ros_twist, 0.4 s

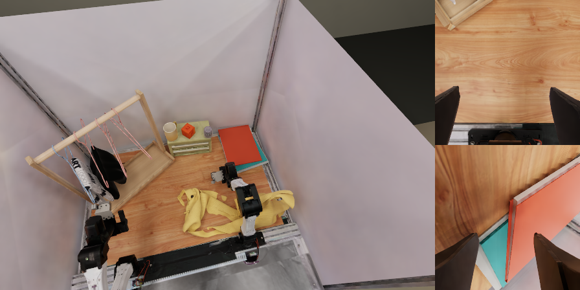R 440 -331 38, 70 2 -72, 71 4 70, 55. L 173 303 282, 76 0 -65, 1 -100 0, 87. Camera -198 -96 1334, 54 -12 -83, -22 -98 0

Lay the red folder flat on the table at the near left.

right_twist: {linear: {x: 0.007, y: -0.001, z: -0.031}, angular: {x: -0.01, y: -0.08, z: -0.01}}
right_gripper: {position: 0.055}
left_twist: {linear: {x: 0.000, y: 0.000, z: 0.000}, angular: {x: 0.00, y: 0.00, z: 0.00}}
left_gripper: {position: 0.087}
